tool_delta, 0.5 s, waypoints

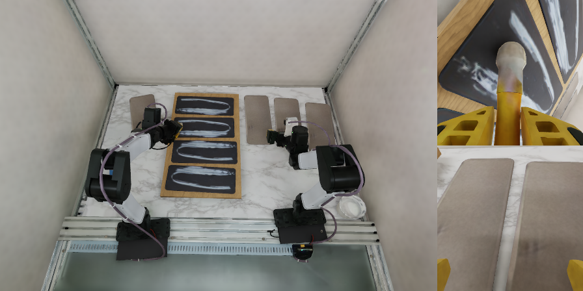R 296 916 597, -13 48 87, 99 7 11, 93. L -164 885 576, 44 70 56, 48 -71 51, 20. Camera 979, 1 87 49, 100 -1 0

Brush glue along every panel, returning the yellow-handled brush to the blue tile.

R500500500500500500500 L496549494510502498480
